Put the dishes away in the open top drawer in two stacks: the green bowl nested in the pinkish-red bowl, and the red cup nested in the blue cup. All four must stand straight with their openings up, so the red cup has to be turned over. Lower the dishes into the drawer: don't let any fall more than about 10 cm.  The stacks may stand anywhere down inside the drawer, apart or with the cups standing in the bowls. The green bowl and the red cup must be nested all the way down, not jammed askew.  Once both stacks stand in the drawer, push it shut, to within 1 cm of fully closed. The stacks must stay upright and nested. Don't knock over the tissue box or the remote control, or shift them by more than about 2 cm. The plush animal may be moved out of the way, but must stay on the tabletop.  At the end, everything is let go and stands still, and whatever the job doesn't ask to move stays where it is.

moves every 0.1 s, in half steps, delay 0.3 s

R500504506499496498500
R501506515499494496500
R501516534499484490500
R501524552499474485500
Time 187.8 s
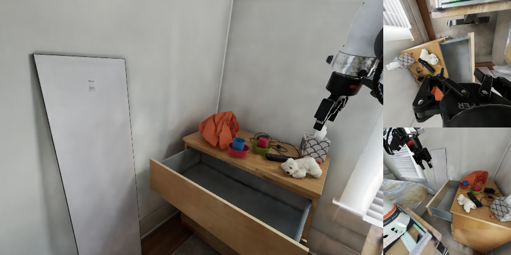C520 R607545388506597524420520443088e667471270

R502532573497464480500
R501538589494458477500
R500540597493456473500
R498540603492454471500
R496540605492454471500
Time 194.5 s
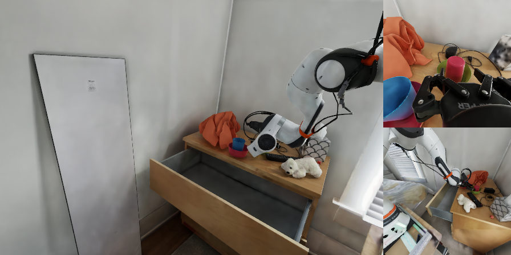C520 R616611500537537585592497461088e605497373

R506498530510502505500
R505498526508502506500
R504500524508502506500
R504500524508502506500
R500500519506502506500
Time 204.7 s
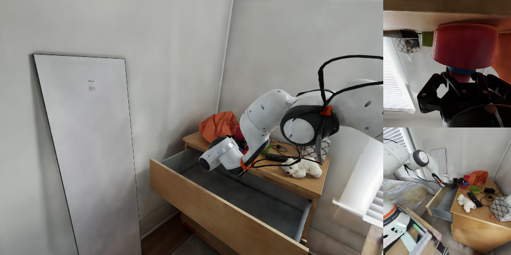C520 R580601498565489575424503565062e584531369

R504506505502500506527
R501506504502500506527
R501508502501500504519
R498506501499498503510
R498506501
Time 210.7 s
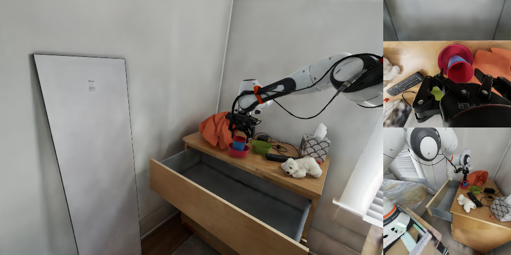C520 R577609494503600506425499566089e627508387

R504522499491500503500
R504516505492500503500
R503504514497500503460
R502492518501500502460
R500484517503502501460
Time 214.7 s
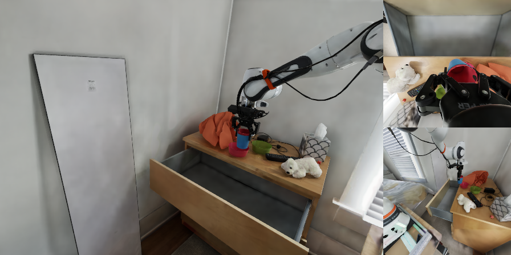C520 R574595471502600500424502565072e630486375

R481492420
R479494416
R477498411
R475516411
R475532416
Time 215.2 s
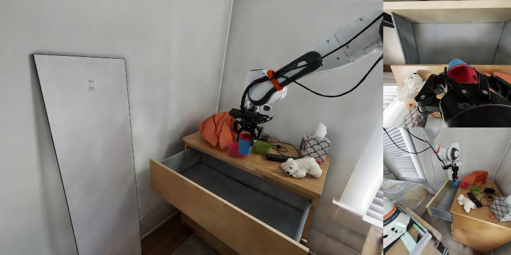C520 R573597457502600500424502565072e631478367

R478532436
R478548455
R477560472
R477570483
R476584491
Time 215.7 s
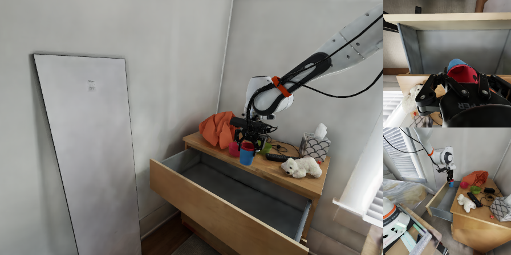C520 R572603442502600499425502566071e631473362

R471594497
R468602500
R468576507
R468578507
R467580509
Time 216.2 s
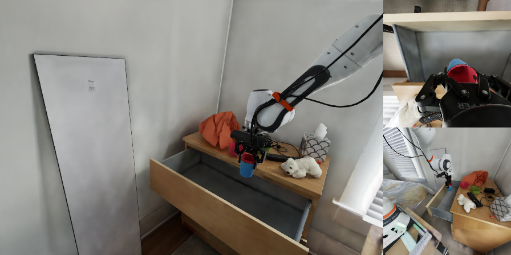C520 R573616436501600499425502566071e629476365

R467592509
R465574510
R466580512
R465586516
R466598518
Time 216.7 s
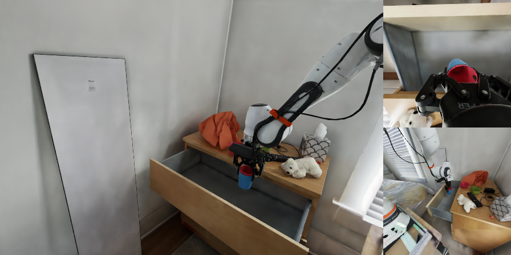C520 R573630433501600499425502566071e626483371

R466580518
R464586519
R465590521
R467602522
R467584520
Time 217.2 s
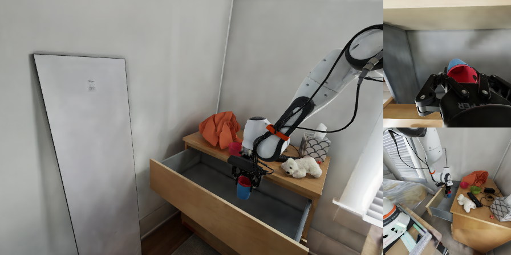C520 R573644432501600499425502566071e623491377

R467586520
R467582520
R467578522
R467574520
R469558519
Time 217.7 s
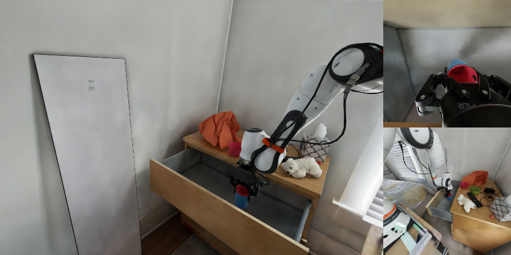C520 R573657432501600498425502566071e619500381

R469552519
R471546519
R470544517
R470542517
R471542514
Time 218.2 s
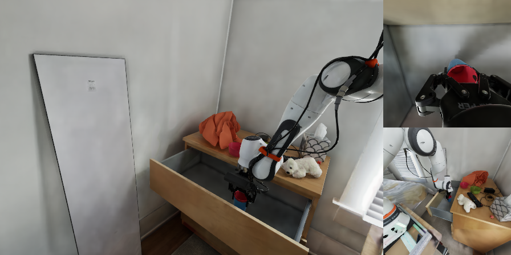C520 R572666432501600498425502566071e616507384

R471538514
R471538514
R471536514
R471532514
R473528514
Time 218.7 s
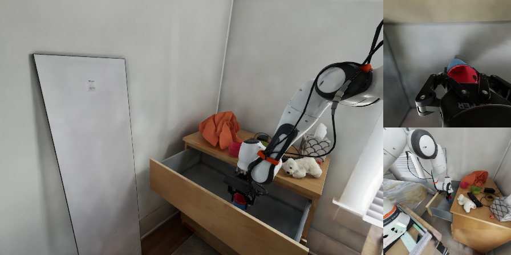C520 R572670433501600498425502566071e615511385

R472524512
R472522512
R472522512503498501517
R476520510503498501517
R482514510503498501517
